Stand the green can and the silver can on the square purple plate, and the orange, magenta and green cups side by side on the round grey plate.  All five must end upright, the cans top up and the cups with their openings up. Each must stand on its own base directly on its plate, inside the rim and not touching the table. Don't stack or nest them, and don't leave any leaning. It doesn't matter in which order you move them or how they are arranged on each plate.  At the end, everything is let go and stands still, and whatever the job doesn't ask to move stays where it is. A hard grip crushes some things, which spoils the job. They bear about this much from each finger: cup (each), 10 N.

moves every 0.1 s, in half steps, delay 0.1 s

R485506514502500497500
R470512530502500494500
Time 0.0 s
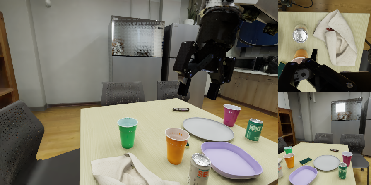C515 R532527319482598494411481459087e626419249

R448518549504500491500
R432524567505502486500
R429526571505502486500
R422530577504502485460
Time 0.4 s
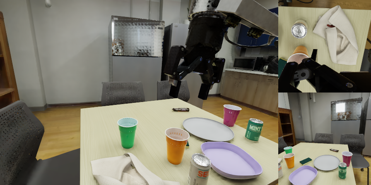C515 R527529323486599496411485458087e620417254

R420532580504502485460
R417530580504502485460
R413530582505504486470
R413532582505504486479
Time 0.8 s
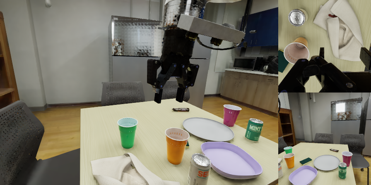C515 R518533332493600498410493457061e607415267

R413532582505504486488
R413532582505502486500
R414532581504502485500
R418532579504504485500
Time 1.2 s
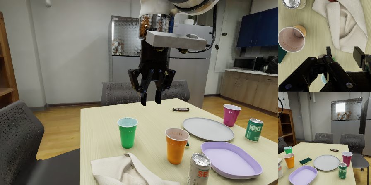C515 R507537342499600502410500457044e596417282

R419532577503504482500
R419532577503504482500
R419532574505504484500
R418534576505504484500
